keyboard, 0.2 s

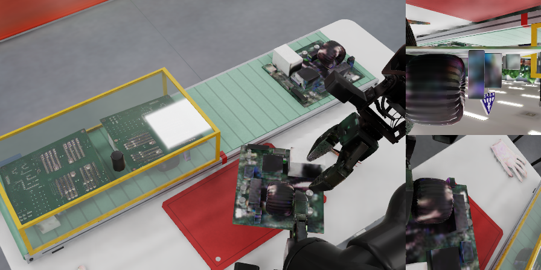R 202 938 688, -65 74 -16, 12 31 94, 93. L 200 1011 688, 9 1 100, 0 -100 1, 24. Camera 1128, 0 76 65, 100 0 0

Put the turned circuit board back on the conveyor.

R> a4 f2 s3 i1 e1 L> x23
